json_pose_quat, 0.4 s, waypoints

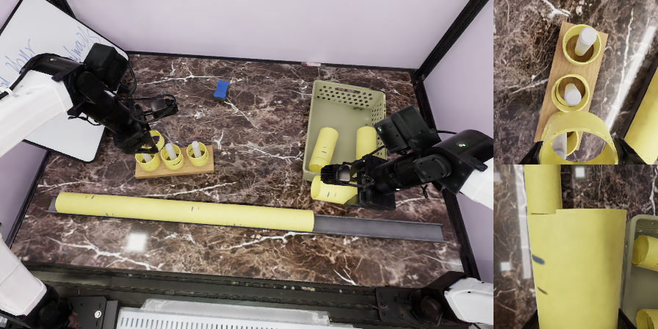R 226 -237 143, 11 36 -93, 99 -14 6, 52. L 365 216 141, 5 -36 -93, -93 -37 9, 52. Camera 0 5 724, 45 -3 -89, -2 -100 2
{"right": {"position": [0.226, -0.237, 0.143], "rotation": [0.100, -0.738, -0.648, -0.162], "gripper": 0.052}, "left": {"position": [0.365, 0.216, 0.141], "rotation": [0.136, 0.818, -0.546, 0.123], "gripper": 0.052}}

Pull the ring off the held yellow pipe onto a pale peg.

{"right": {"position": [0.198, -0.269, 0.102], "rotation": [0.073, -0.739, -0.664, -0.084], "gripper": 0.012}, "left": {"position": [0.370, 0.249, 0.128], "rotation": [0.067, 0.828, -0.551, 0.077], "gripper": 0.011}}
